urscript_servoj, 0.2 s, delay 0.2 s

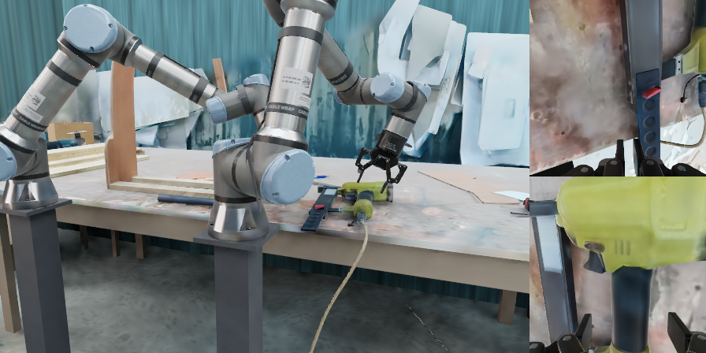R joints -120 -104 -112 -71 105 -38, 348 -629 72, -12 36 -92, 8 -92 -37, 72. L joints -151 -129 -81 -42 70 -60, 182 -436 96, -16 -42 -89, -5 -90 43, 12. Camera -825 -745 328, 91 35 -20, 36 -93 0
servoj([-2.0893, -1.8234, -1.9611, -1.2329, 1.8304, -0.6709]) # right
rq_move(47) # right
servoj([-2.6375, -2.2514, -1.4105, -0.7396, 1.2213, -1.0394]) # left
rq_move(221) # left

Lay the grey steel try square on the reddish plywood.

servoj([-1.8871, -1.7258, -1.9420, -1.2009, 1.8070, -0.3040]) # right
rq_move(61) # right
servoj([-2.5323, -1.8496, -1.8973, -0.6837, 1.1883, -0.9316]) # left
rq_move(117) # left
